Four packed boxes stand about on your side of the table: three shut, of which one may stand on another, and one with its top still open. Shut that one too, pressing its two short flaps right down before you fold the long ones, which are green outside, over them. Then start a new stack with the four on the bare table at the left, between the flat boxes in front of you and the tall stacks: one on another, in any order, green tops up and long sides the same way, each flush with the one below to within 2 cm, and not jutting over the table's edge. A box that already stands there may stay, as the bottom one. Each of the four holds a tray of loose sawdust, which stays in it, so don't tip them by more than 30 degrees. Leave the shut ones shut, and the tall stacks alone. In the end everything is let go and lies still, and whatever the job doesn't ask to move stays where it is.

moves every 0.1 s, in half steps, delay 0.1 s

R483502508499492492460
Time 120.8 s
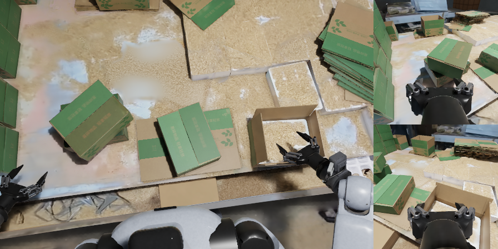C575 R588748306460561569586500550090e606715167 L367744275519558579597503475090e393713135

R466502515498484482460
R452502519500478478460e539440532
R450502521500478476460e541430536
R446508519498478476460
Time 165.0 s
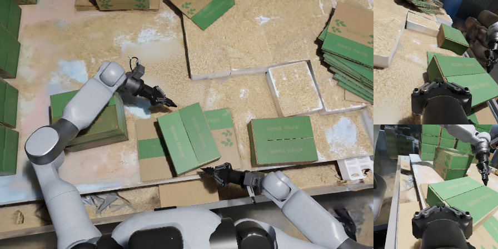C575 R511780280415547526520483596000e625702199 L489779345578559480505463407000e393708281

R496512516 L504510482
R499506514 L506500484
R501500512 L505498488
R503498512 L505498488
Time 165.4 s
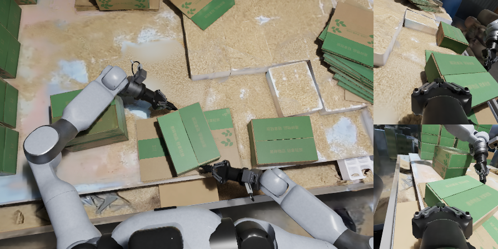C575 R510781282415547525520483597000e627702205 L490781342578560480505463407000e392705281

R505498515 L508498485e496476502
R504496519 L510498481e498472504
R504492519 L510496477
R506488521 L513490475
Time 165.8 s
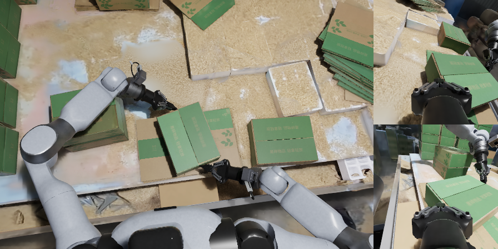C575 R510781283415547524519485597000e627702206 L490781342578561483507465407000e391702281

R506478521 L512478477
R504466519504504500500 L514468477496504498500
R502466518506504503500 L516470478496506498500e502474504
R500468516506504503500 L516470478496506498500e504472504
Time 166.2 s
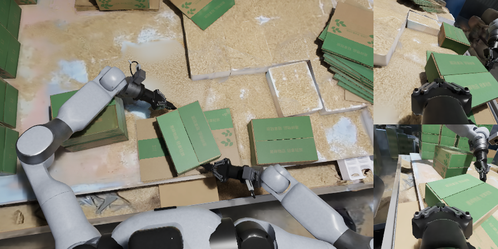C575 R511779283416548523518485597000e626702204 L489778342577561484508465407000e390700280

R502466516 L514470477496506498500
R501462514 L517466476496506498500
R502462516 L514464477496506498500
R503466514 L516466478496506496500
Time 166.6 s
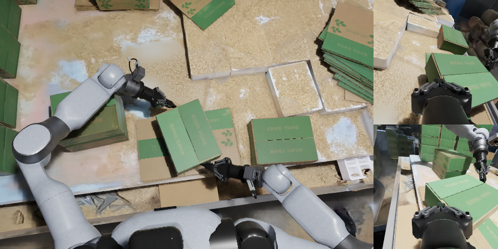C575 R511773283415548524519485597000e625703200 L489773342577562484508465407000e390696280

R503478514 L516478478496506496500
R503488514 L515488475496506498500
R503492514 L515492475496506498500
R503494514 L515492475496506498500
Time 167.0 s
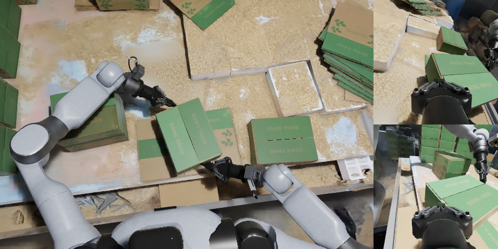C575 R510771283415548524519484597000e625703198 L489771343577561484508465407000e389694280

R505492515 L515494475496506498500
R505492515 L515494475496506498500
R503492514 L514494477496506498500
R502492516 L514494477496506498500
R504492517 L514494477496506498500
R502492516 L514494477496506498500
R502492516 L514494477496506498500
R504492517 L514494477496506498500
R504492517 L514494477496506498500
R500484520502502502500 L506486479498506498500
R496474524502500504500 L498478480502504498500
R495470526 L492472481502504496500
R497472526502500504500 L494472481502504496500
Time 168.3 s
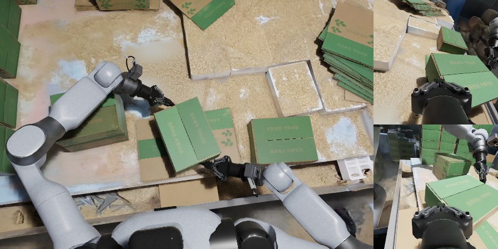C575 R509768284414547523518486597000e625704200 L487769343577562486509467406000e387693278

R496470524 L496472481502504498500
R495472526502500502500 L498470482504504498500
R495472526502500504500 L498470484504504498500
R495472526 L496470481
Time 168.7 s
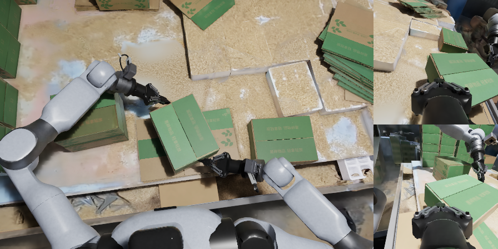C575 R508764285413545520516488598000e626704203 L483764343577563489510471405000e383690275

R497472528502502504500 L496470483502504496500
R495472526 L496470481
R495474526504500502500 L498472482502504498500
R495472526 L498470482502504498500
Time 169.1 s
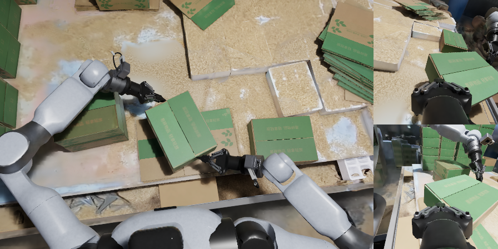C575 R506759287412543518515489598000e627704206 L479760344577563492511474404000e380688273

R495470526502502502500 L498470484502504498500
R495470526502502504500 L498470484502504498500
R495472526 L498470482
R497474526502500502500 L498470482502504498500
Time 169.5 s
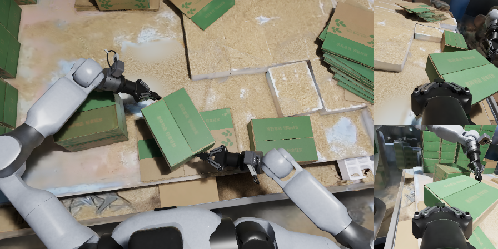C575 R504755289411542517514490599000e627703210 L475756345577564495513477403000e377686270

R495472526 L498470482502502498500
R495472528 L498470484
R495470526504502502500 L498470484500504498500
R493470525 L498470482500502498500
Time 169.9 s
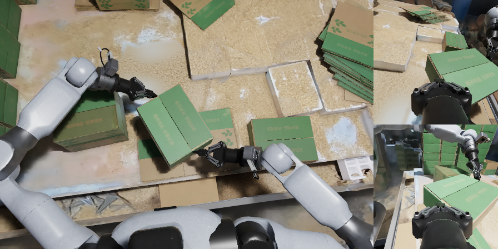C575 R502751291410541515512491599000e628703214 L471751346577564499515480403000e375684267

R495472526502502504500 L498470482
R495472528 L500470484500504496500
R495472528 L498470484500504496500
R495470528 L498470484500502498500
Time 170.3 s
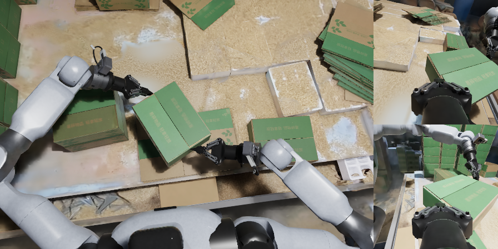C575 R500746293409540514511492599000e628702217 L467747346577564501517482403000e372682264

R495470526 L498468484
R493470525504502502500 L500468484500502498500
R491470525 L498470484
R495472528 L500470484
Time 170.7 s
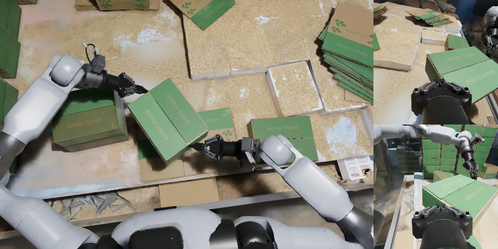C575 R498742294409539513511492599000e628701221 L463742347576564504519483403000e370680261

R495472528 L500468484498502498500
R495470530 L497468486
R495470528502502500500 L498468484500502496500
R495470528 L498468484
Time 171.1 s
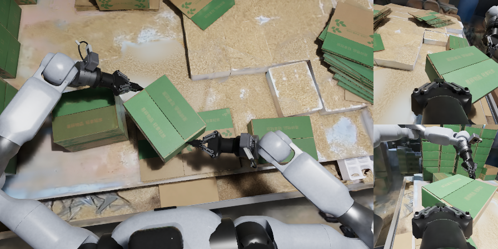C575 R496737296409539513511493599000e629699224 L459738347576565506522484404000e369678259

R495470528 L498468484498502498500e497478490
R493472525 L500468484e499476492
R493474529 L495472485498502498500
R491476529 L493476485
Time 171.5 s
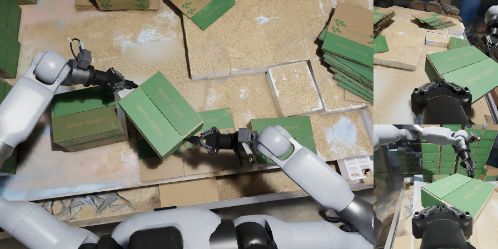C575 R494733298409540512510493599000e628697229 L456733348576565508524485404000e368676256

R491480531 L491480485498500496500
R489484533502504498500 L489484485
R489488533 L487488485498500498500
R487488531 L489490485498500498500
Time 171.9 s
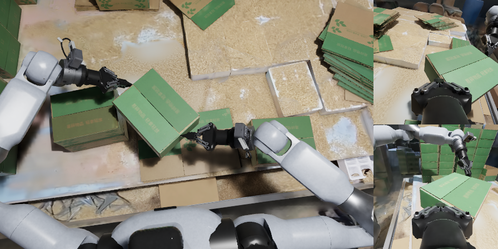C575 R492731301409541512510494599000e628694234 L450731348576564511527485405000e366675253

R487490531504504498500 L488492483498500498500
R485490531 L490494483498500498500e495486485
R487490531 L490492483e497484488
R487490531502504500500 L489492485498502498500
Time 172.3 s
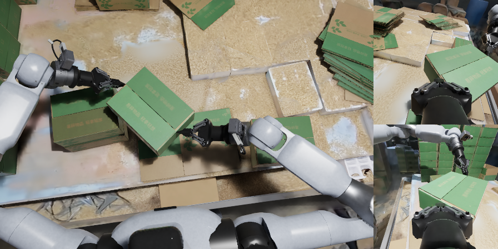C575 R488731304410542512510493599000e627690240 L444731348575564514531485406000e364675250

R485490531502504498500 L489492485496500498500
R485490531 L490492483498500496500
R483490530504504498500 L490490483498500496500
R483490528 L490492483498500498500
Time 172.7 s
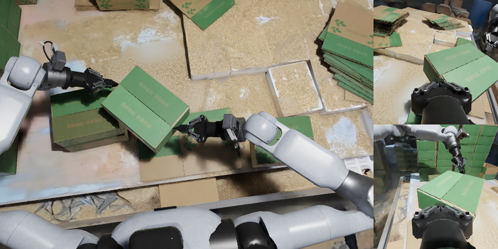C575 R485731307411544513511493599000e625686246 L438731348575564517535485407000e363674247

R483490526502504498500 L492490483498500498500
R483488528 L492492483
R481488526 L492492483498500498500
R481490528504506500500 L492490483
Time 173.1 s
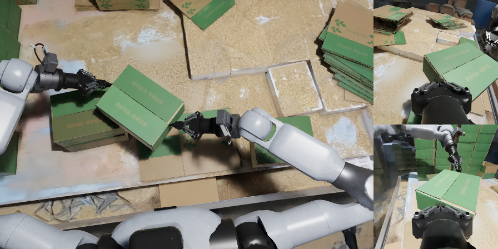C575 R482731310412546513512493599000e622683252 L432731348574565520538485409000e361675244

R481488528502506500500 L492490483498500498500
R479488524 L492492481498500496500
R479488526504504500500 L492492481500500496500e496490481
R479488524504506500500 L494492483500500498500e496488483
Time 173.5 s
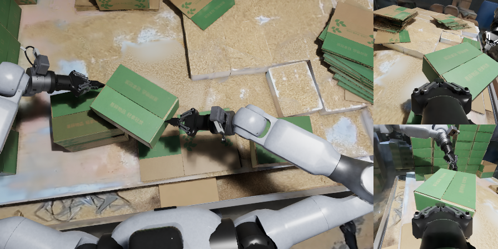C575 R478731314413547515514493599000e620680257 L426731347573565523542485411000e359675240

R478488522502506500500 L494490483
R478488520 L494490481500502498500
R478488522502504500500 L492490481500500498500
R477488524502506500500 L494490483500500498500
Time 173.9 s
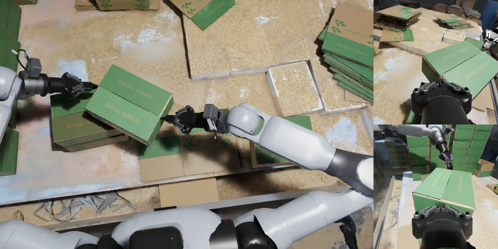C575 R474731316414549518517493598000e617677262 L420731346571565526545486412000e358675236

R476488520502506500500 L494492483500500500500
R476488520502506500500 L494492481502500500500
R474486517502506500500 L494490481504500500500
R474486517 L494490481504500502500
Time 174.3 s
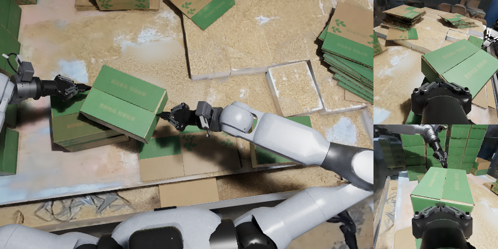C575 R470731319416550522521493598000e614675267 L414731345569566530549488414000e356675232

R472488517502504500500 L496490483504502502500
R474488519502506500500 L496490483504502502500
R472486515502504500500 L496490483504500502500
R472486515502504500500 L496490481504502502500
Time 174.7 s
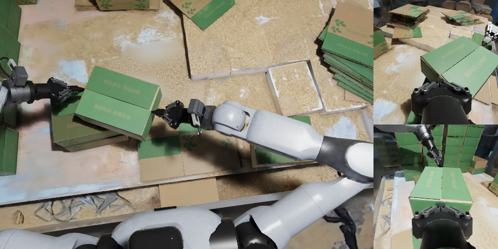C575 R466731322418552525524493597000e610672271 L408731344565568534553493415000e355676227

R471486513 L496490481504504502500e496492478
R471488513502502500500 L496490481506504505500e496492478
R470488515500504500500 L496490481506502505500
R469486513500502500500 L498490482506502505500
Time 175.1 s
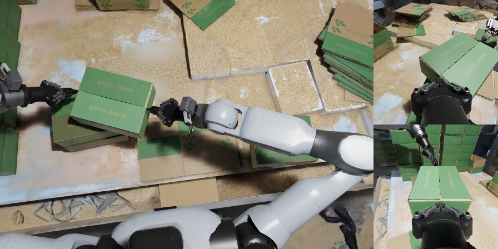C575 R461731325420554527528493596000e605670276 L401731342560570539555499416000e354677222

R469486511502502500500 L498490482506502505500
R469486513 L498488482506504505500
R467486509502500500500 L498490480506506505500
R467486511 L498490480506506505500
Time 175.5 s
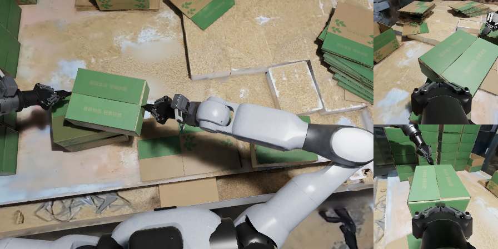C575 R457731327422555528529492595000e601668280 L396731340556572542556505417000e353678217

R465484510500500502500 L498490480506504505500
R465486510 L498490480506504505500
R465484508502498500500 L500490482506506505500
R463484506 L500490480506506505500
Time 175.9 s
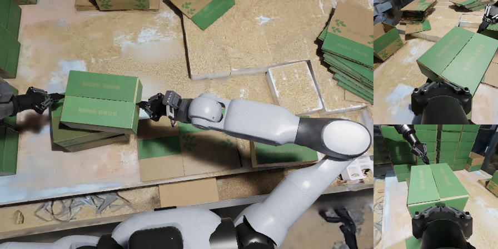C575 R452731329423557529530492595000e595666285 L390731337551573545556511418000e352681212

R463484506 L500490480506506505500
R463484506 L500490480506506505500
R461484506 L500490482508506505500
R459484504500500504500 L498488482508504505500
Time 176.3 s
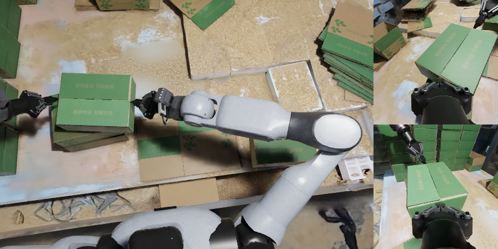C575 R447731331424558529529491595000e590665288 L385731335547574548556518419000e351684208

R459484504 L500488480506504505500
R460484502 L500488482506506505500
R460486502 L500488482506506505500
R458486500 L500488482508506505500
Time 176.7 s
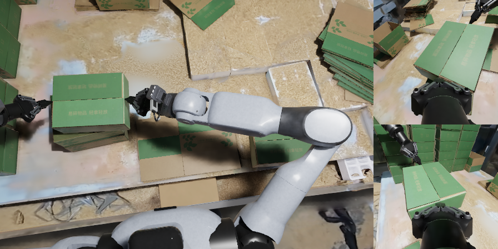C575 R442731333424558530531491595000e585664291 L380731331542575551555524420000e351687203

R456486500e466488515 L500486482508504505500
R456484498e467488513 L500488482506504505500
R458486498 L502488482506506503500
R458486498 L502488484506506503500
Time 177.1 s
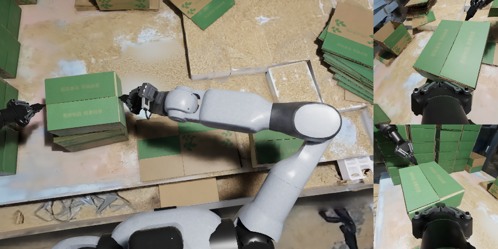C575 R436731335424558530531491595000e579662294 L374731328538575554554529421000e351692199

R456486498500496504500 L498488484506506503500
R456486498500496504500 L498488484506506503500
R458490496500496504500 L499496486504504502500
R461498492 L501500488
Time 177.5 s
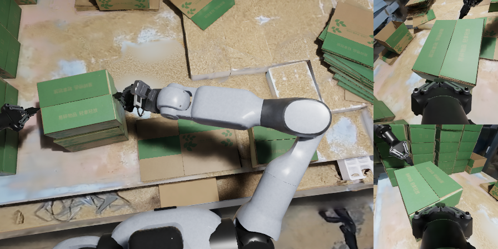C575 R431731337424558530531491595000e574662297 L370732325536575556553533422000e352695195

R471506493 L507508493504504500500
R477512490499496506500 L509514495
R485518490500496504500 L512520497
R489520491 L510520497
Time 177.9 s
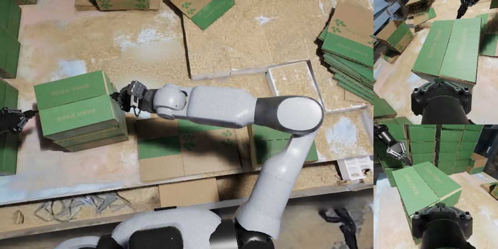C575 R428734338424557530531491595000e571664298 L367734324535574557553535422000e352698193

R491516493 L510520497
R498510496 L500514496
R504508498 L490510497
R514500501 L484496496
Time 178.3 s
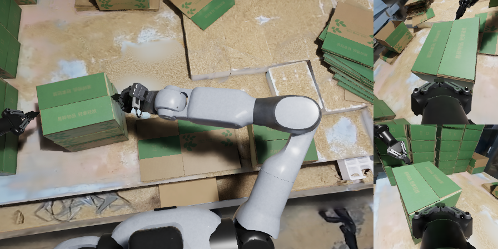C575 R428737338423557530530490595000e571665299 L367737324536574557551535422000e352698192

R520488504 L478486496
R518486506 L482484498
R510480503 L488476501
R508476499 L492470501
